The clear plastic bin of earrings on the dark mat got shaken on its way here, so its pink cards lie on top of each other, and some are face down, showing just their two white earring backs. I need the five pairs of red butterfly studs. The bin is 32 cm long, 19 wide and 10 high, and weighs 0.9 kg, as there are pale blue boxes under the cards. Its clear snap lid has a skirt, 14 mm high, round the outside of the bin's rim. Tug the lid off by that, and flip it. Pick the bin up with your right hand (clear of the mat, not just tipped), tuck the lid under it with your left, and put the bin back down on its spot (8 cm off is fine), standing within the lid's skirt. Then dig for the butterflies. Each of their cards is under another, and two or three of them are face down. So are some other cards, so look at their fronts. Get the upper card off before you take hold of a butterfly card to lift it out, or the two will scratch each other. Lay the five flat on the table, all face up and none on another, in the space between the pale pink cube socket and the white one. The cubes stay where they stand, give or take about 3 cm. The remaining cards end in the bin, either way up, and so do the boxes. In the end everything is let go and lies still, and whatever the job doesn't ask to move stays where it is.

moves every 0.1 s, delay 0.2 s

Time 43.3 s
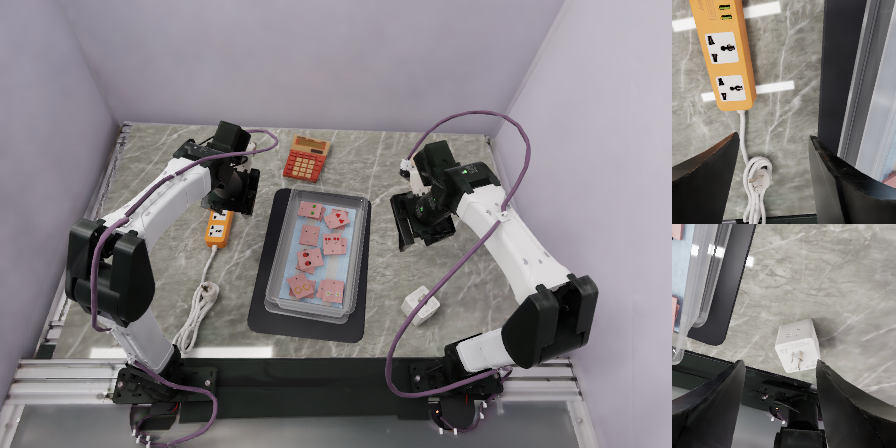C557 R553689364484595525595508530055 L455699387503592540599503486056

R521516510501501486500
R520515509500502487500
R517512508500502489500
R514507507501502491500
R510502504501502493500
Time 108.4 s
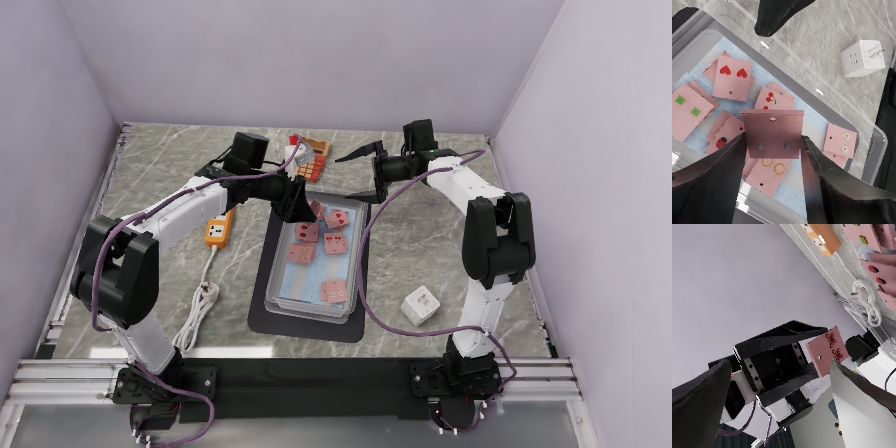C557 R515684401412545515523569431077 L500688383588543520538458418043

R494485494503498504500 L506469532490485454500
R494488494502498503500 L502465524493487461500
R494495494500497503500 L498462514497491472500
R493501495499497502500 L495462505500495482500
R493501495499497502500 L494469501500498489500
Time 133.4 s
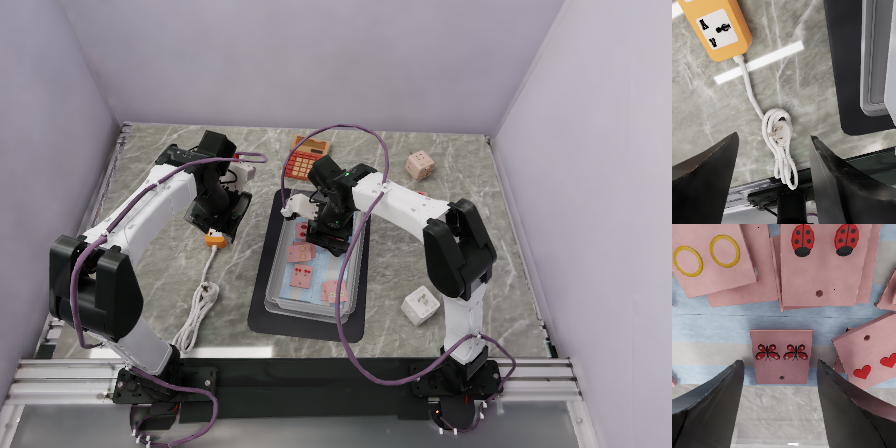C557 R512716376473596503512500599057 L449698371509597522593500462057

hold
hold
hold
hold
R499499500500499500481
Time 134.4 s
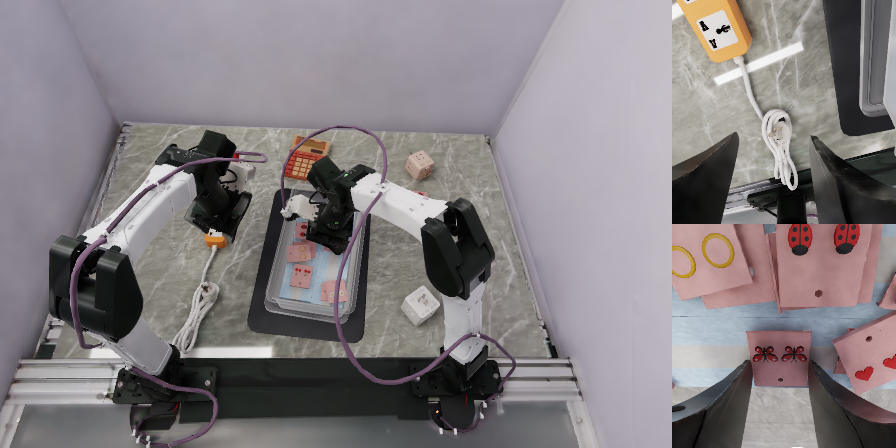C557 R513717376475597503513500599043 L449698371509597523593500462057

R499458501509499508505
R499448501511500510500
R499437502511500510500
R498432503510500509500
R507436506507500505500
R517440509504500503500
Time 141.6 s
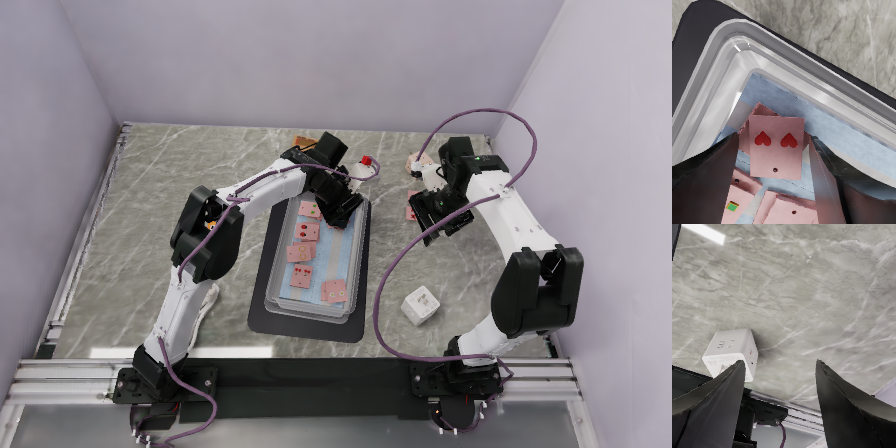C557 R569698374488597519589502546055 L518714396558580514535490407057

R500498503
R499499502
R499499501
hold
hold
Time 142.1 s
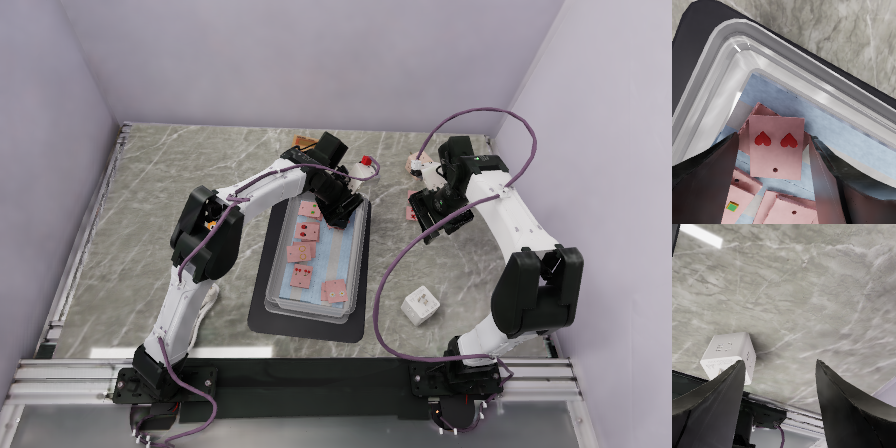C557 R569698375488597521589501546055 L518714396558580514535490407057

hold
L499498499
L499494499
L497492497
L495490494500500502500
L494491493
L493491492
L492492493
L492493493
L492497493
L493500493
L492503493
L492505493
L493506493499499503500
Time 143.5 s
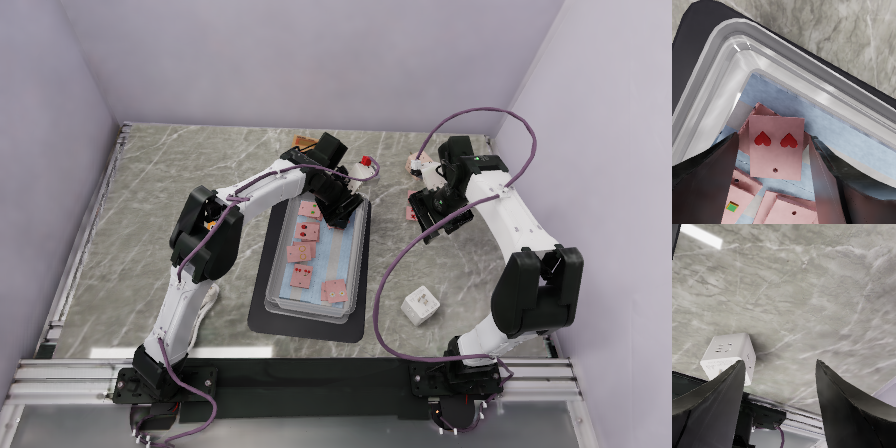C557 R569698375488597521589501546055 L518714396559580514535491407057

L493506493498499503500
L492506493498499503500
L493506493498499503500
L493506493498499503500
L492506493498499503500
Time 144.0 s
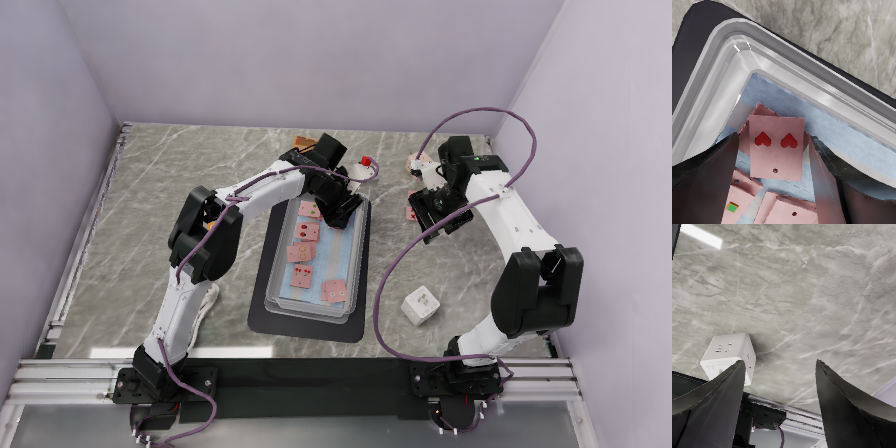C557 R569698375488597521589501546055 L518714396559579515535491407056

L492506493498499503500
L493506493498499503500
L493506493497499504500
L493506493497499504500
L493506493497499504500
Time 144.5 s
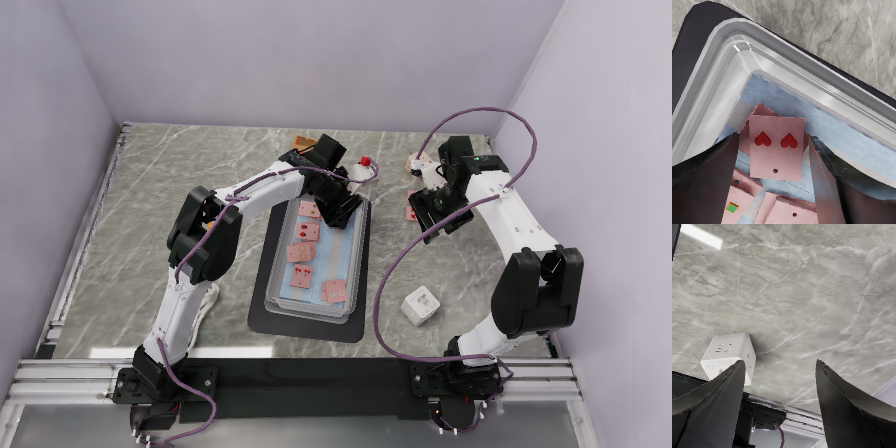C557 R569698375488597521589501546055 L518714396560579515535492407056

L493506493497499504500
L493506493497499504500
L493506493497499504500
L493506493497499504500
L496494497499499502500
L499483501501499500500
L500471503503499499500
L501459504504499497500
L499456503505500497500
L497454502507500497500
L497465500506500498500
L498472500506500498500
L499479502505500498500
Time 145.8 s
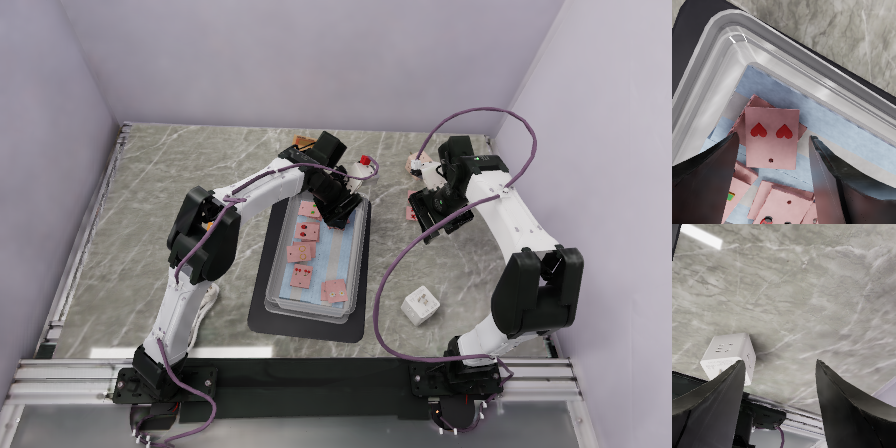C557 R569698375488597521589501546055 L517713394558581513536490407056

L499487503504500499500
L500483505505500498500
L501482505505500498500
L501482505505500498500
L501482505505500498500
L501482505505500498500
L501482505505500498500
L501483505505500498500
L501483505505500498500
L501483504505500498500
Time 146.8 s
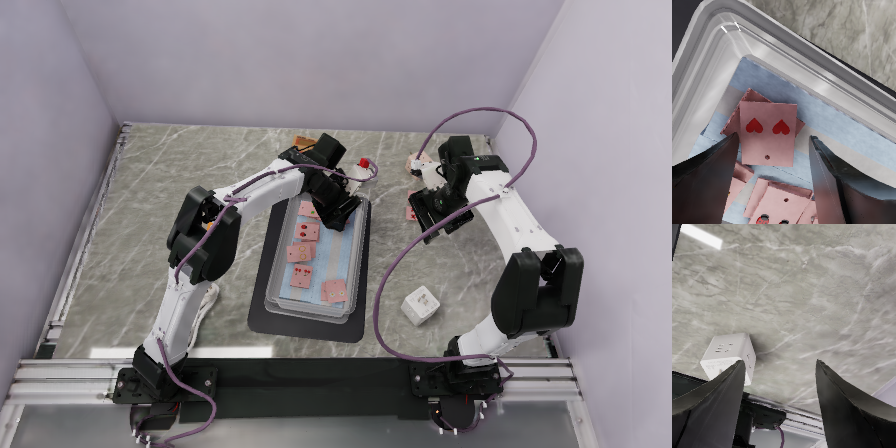C557 R569698375488597521589501546055 L516714393556582512536489407056

L502484504504500498500
L502487503504500498500
L501493503
L501499502
L501502502
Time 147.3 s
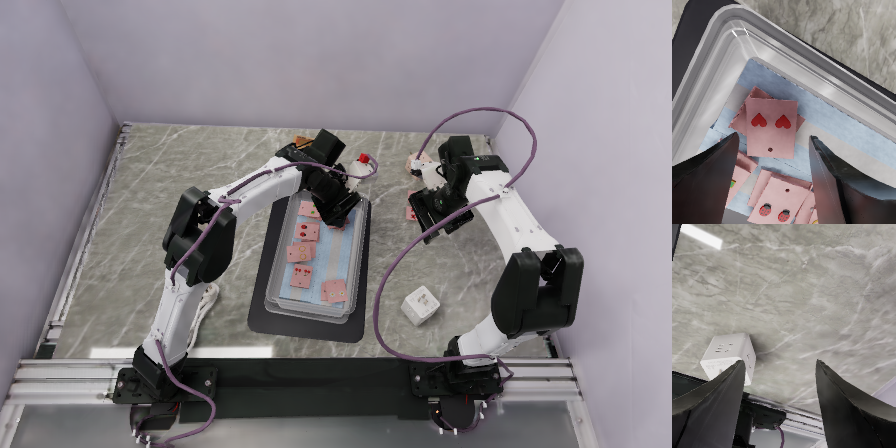C557 R569698375488597521589501546055 L516710394557581515536491407056

L501502501
L501503501
L501503500
L500503500
L500503499
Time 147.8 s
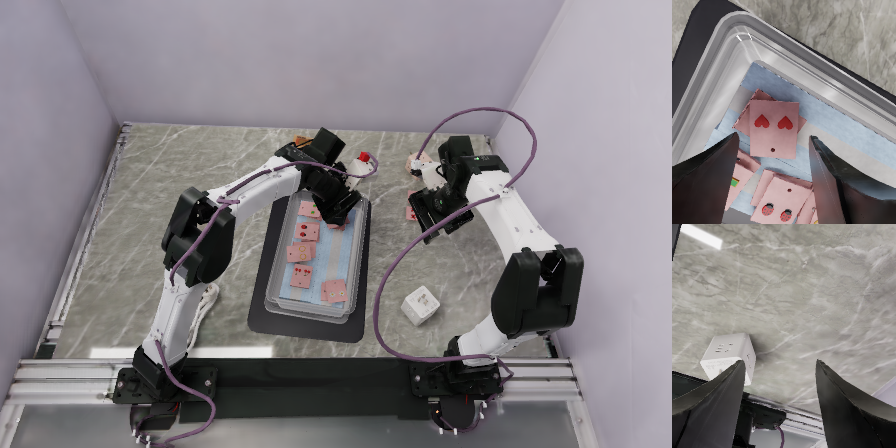C557 R569698375488597521589501546055 L517709395558580516536493407056

L500503499
L500503499
L500503499
L499506498
L499509498
L499513498498500501500
L500514499
L501514500
L501517500498500501500
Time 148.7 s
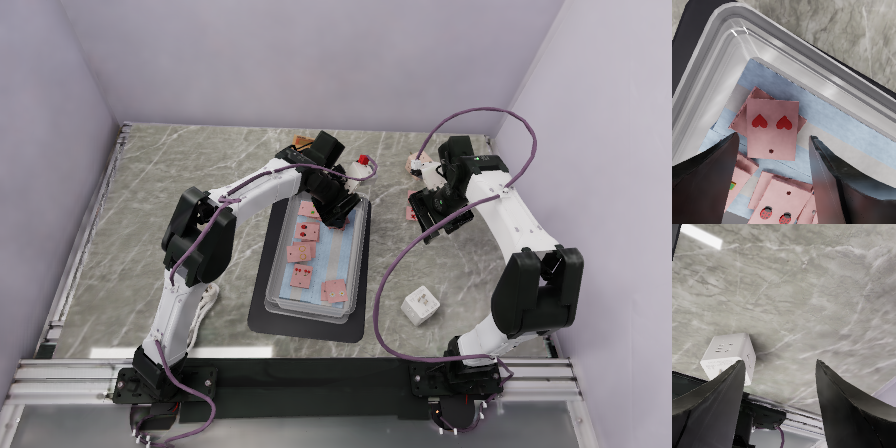C557 R569698375488597521589501546055 L516711394557580516536492407056

L501517500
L501515501
L501515501
L501515500497500502500
L500515499497500502500
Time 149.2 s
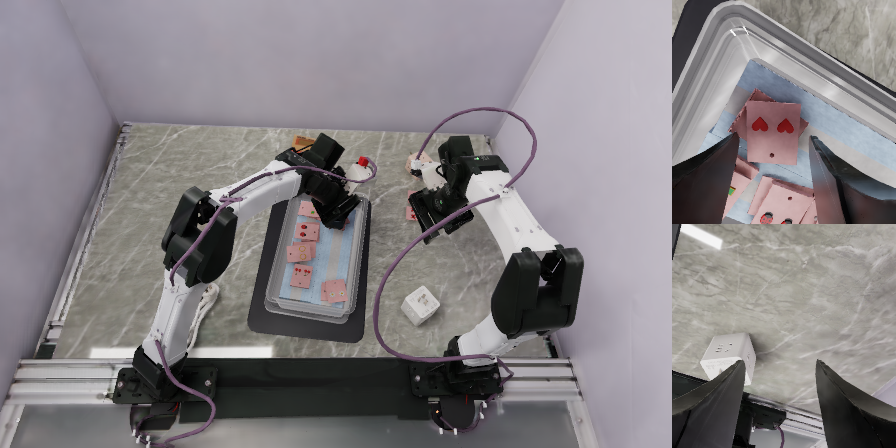C557 R569698375488597521589501546055 L516712394558580516536493407056

L500515499497500502500
L500515499497500502500
L500515499497500502500
L500513499497500502500
L500508499
L500505499
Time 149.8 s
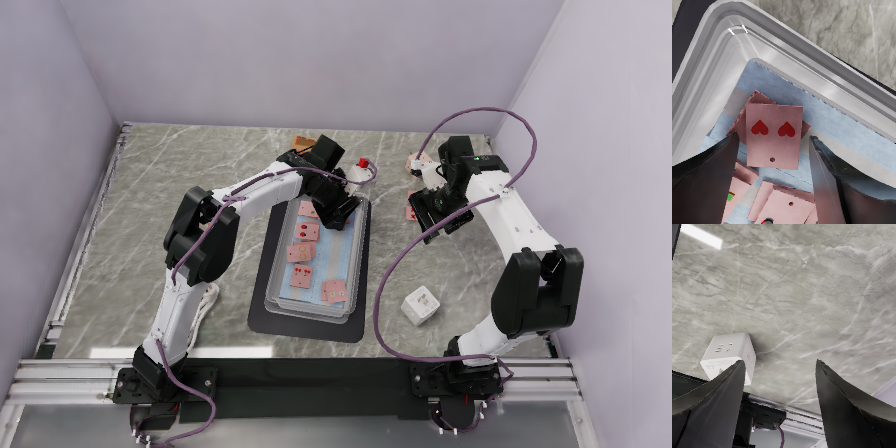C557 R569698375488597521589501546055 L516715394557581515536492407056

L500504499
L500504499
L499504498
L498504497
L498504496
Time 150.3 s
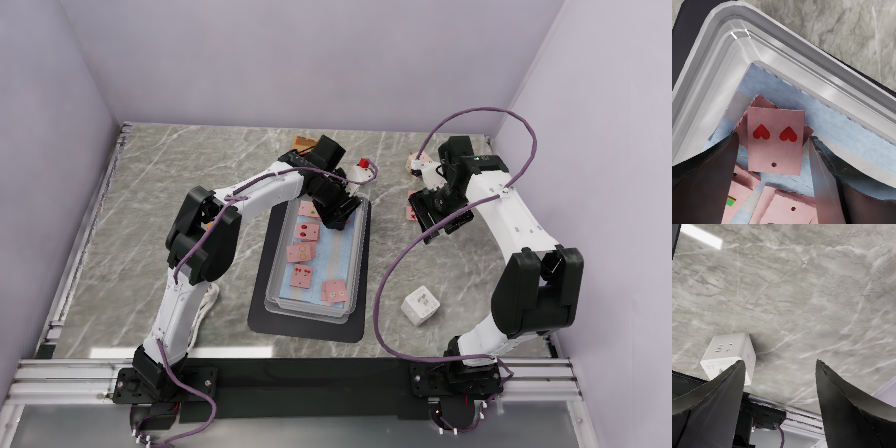C557 R569698375488597521589501546055 L517715395557580515536492407056

L498504496
L498504497
L498504496
L498504497
L498504497499500501482
L498504497499500501482
L498504496498500501487
L498504496
L498504496
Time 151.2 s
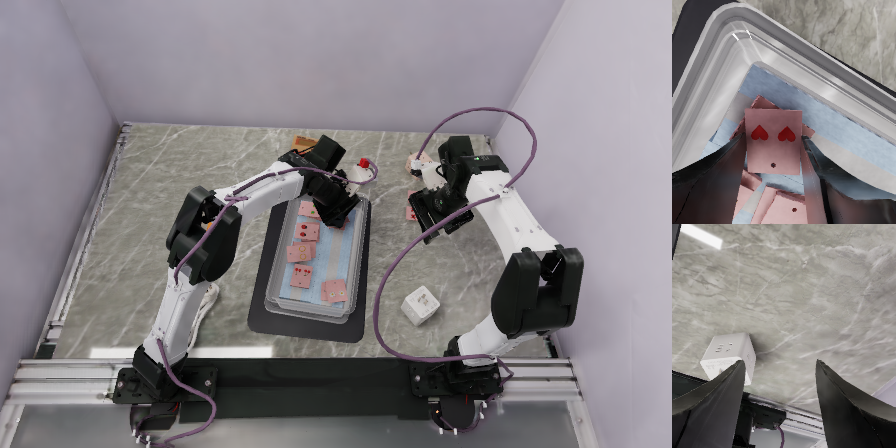C557 R569698375488597521589501546055 L517715395557580516536492407043

L498504496
L498504496498500501506
L498504496
L498504496
L498504496
L498504496
L498503497
L499503497
L499503497
L498503497
L499487497501500499500
L499470498504500496500
L499457497506500494500
L498444497508500493500
L500438496510500492500
L504432497512500491500
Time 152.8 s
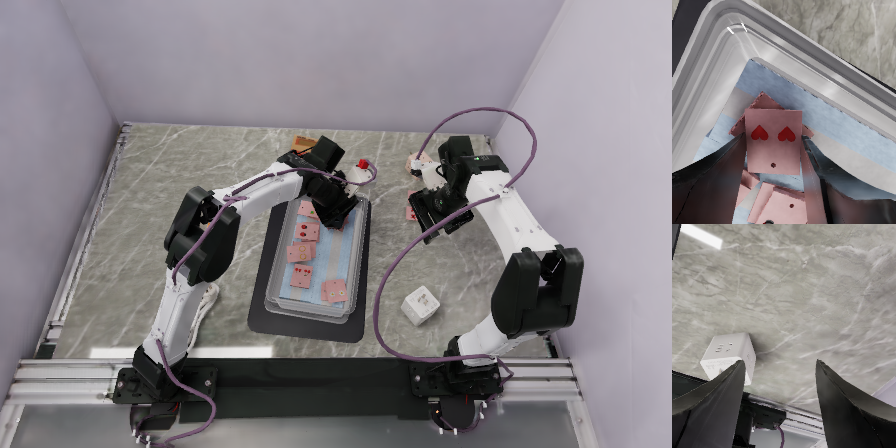C557 R569698375488597521589501546055 L516715394557581515536492407043

L506434486514499492500
L506438474515499493500
L505450466515498495500
L506457469516497495500
L510466489517496493500
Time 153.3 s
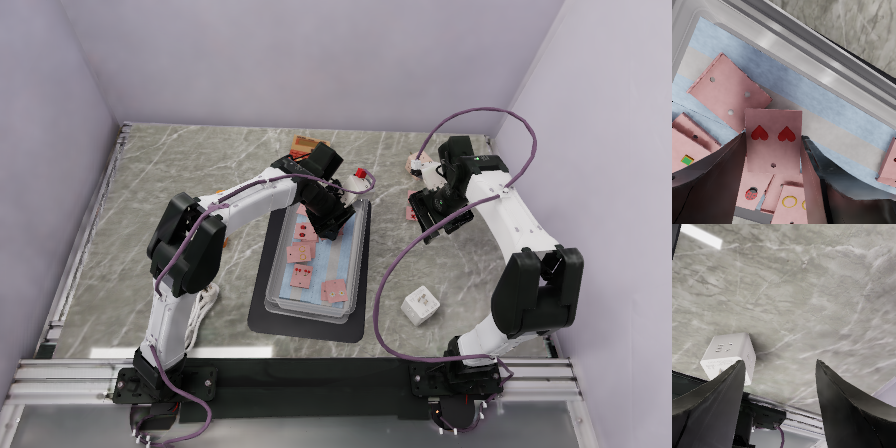C557 R569698375488597521589501546055 L512711380553584511535490407043

L513473507517495491500
L515479522516495489500
L517483528515495489500
L518484529515496489500
L518487529514497489500
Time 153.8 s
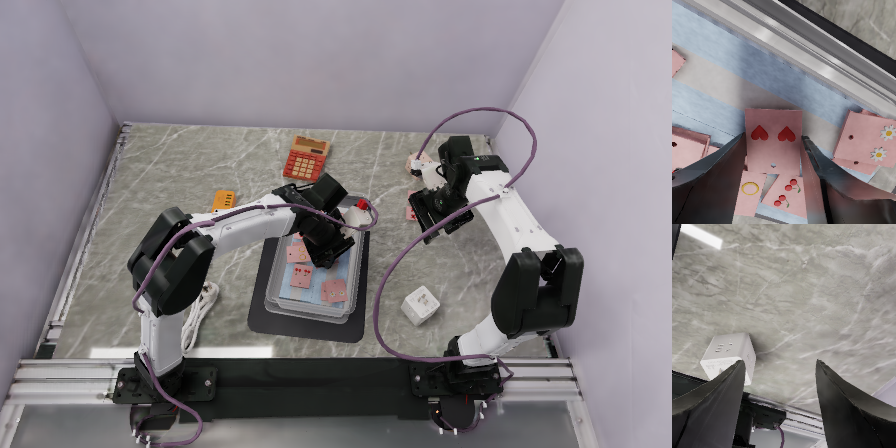C557 R569698375488597521589501546055 L510715367547588511535493407043

L517490528513497490500
L516493527512498492500
L515493525511498493500
L514493524510498493500
L513493523510498494500
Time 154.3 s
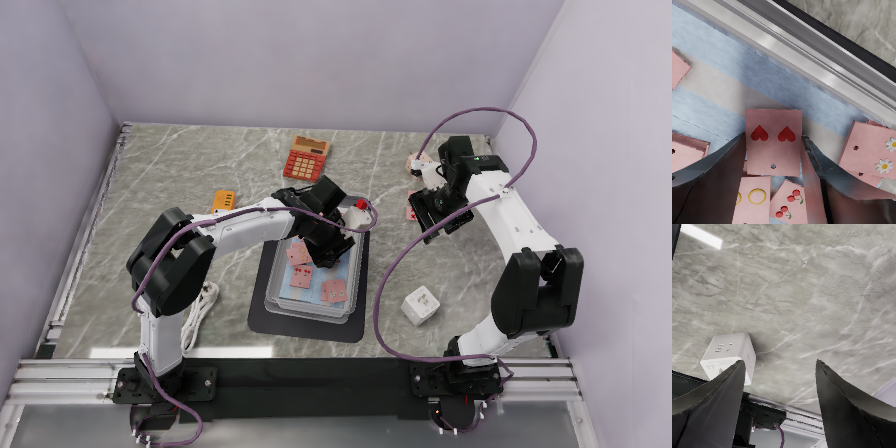C557 R569698375488597521589501546055 L511716368549586514536494407043

L512493522509498494500
L511493521509498494500
L511493521509498495500
L511493521509498495500
L510493519508499495500
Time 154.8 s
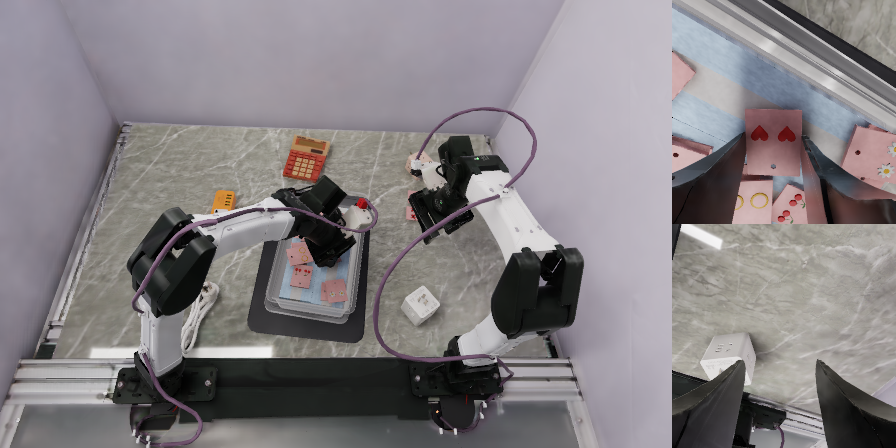C557 R569698375488597521589501546055 L512716369550585515536495407043

L509493518508499495500
L509493517507499496500
L508493517507499496500
L508493517507499496500
L508493516507499496500
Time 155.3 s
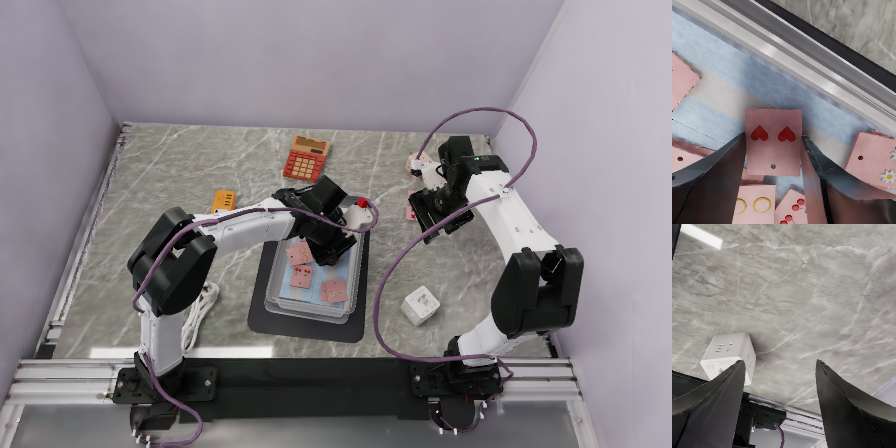C557 R569698375488597521589501546055 L512716370551584516537496407043

L507493514506499496500
L506493512505499497500
L505493511505499497500
L504493510504499497500
L504493510504499497500
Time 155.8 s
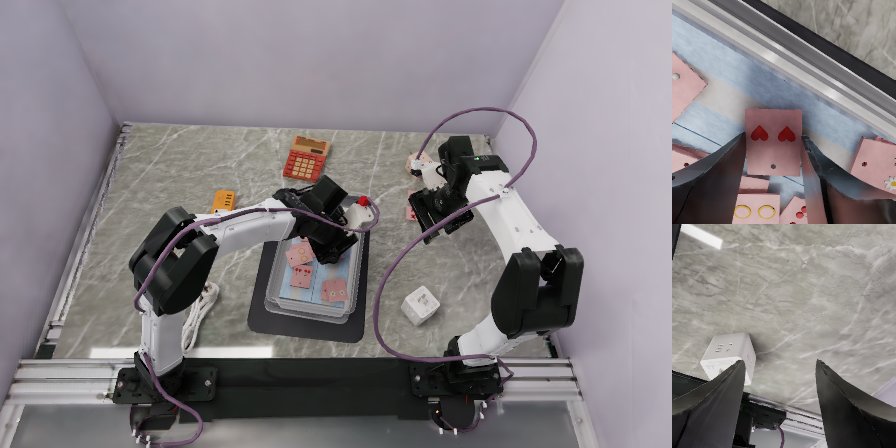C557 R569698375488597521589501546055 L513716371552583518537497407043

L504493509504499497500
L504493509504499498500
L503493509504499498500
L503493509504499498500
L504493508504500497500
L504493508503500497500
L504493508503500498500
L503493509504499498500
L503493509504499498500
L504488509505499497514
L504482509505499496513
L504471508507500494510
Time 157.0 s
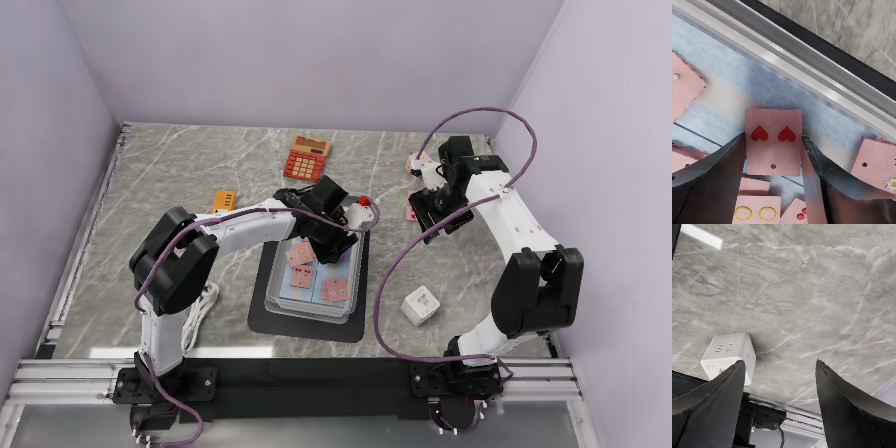C557 R569698375488597521589501546055 L514716371552583519537498407044

L503459506508500492500
L503448507510499490500
L503436508511498488500
L506440518510488489500
L509449527508478491500
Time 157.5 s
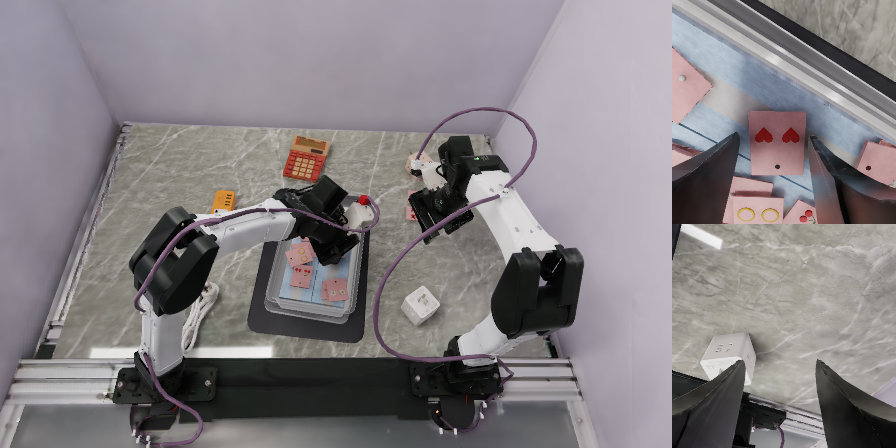C557 R569698375488597521589501546055 L514715372553582521538499407055

L510459540505461492500
L511465549503449493500
L509473551501441493500
L505477549499437494500
L501481536500446494500
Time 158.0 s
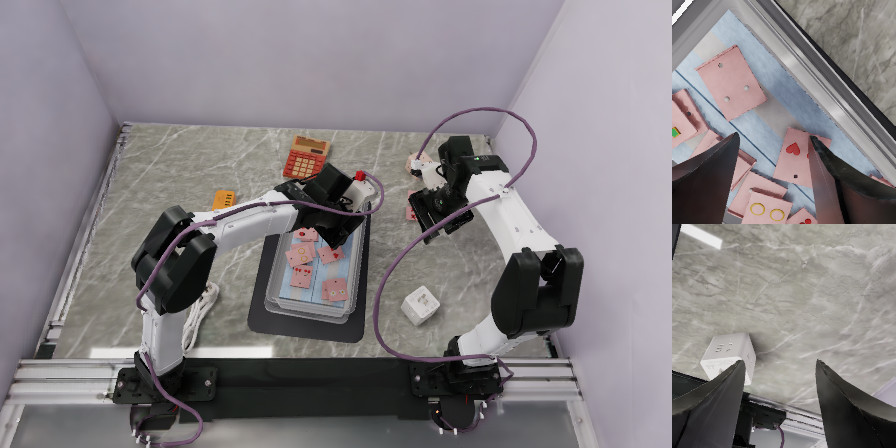C557 R569698375488597521589501546055 L515709383544580541567502425055

L499483527501456495500
L494488511501471497500
L495489503501483498500
L498483500502491497500
L501477500504495496500
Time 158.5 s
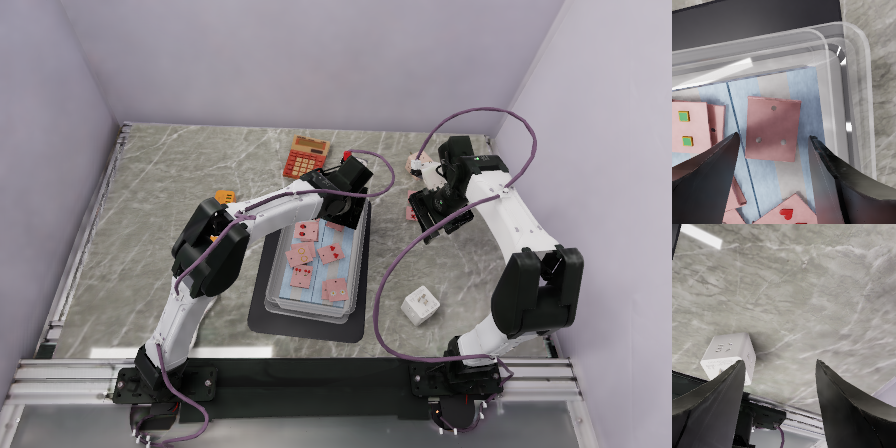C557 R569698375488597521589501546055 L515714395517582555595501470055

L502476500504497497500
L502476500504498497500
L503476500504498497500
L503476500504498497500
L503476500503499497500
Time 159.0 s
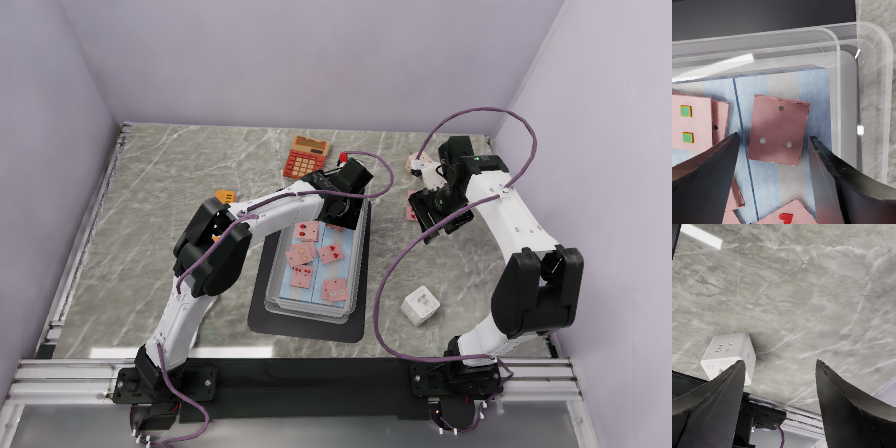C557 R569698375488597521589501546055 L515715395514582555597501475055

L503477501503499497500
L502477502503499497500
L503477504504500496500
L503481504504500496500
L503489503502500498500
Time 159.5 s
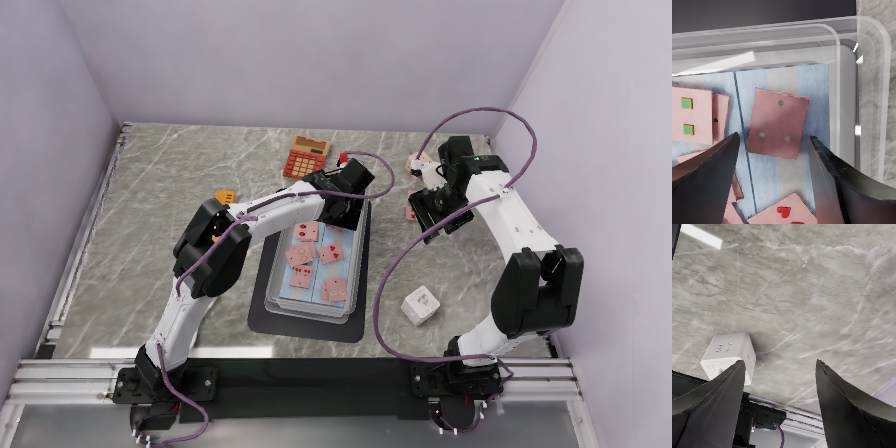C557 R569698375488597521589501546055 L515714394513582556597501476055

L502498502
L502505502
L499510499
L499511499
L499511499
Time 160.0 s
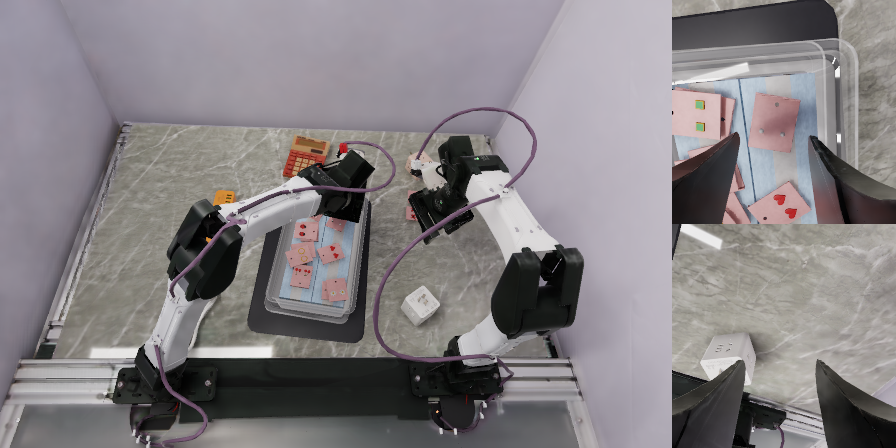C557 R569698375488597521589501546055 L516707395516579559597498476055

L499510499
L499510499
L499510499
L499509499
L499506499
L499502499
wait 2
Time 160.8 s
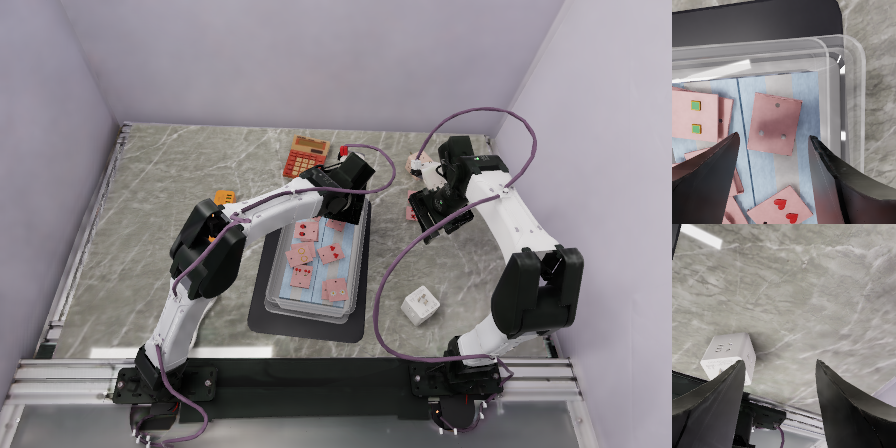C557 R569698375488597521589501546055 L516709395515580558597499476055

L499501499500504500500
L499501498500508500500
L499502497500512500500
L501500496501515498500
L504493499502512497500
L504486503503508495500
L505478506505505494500
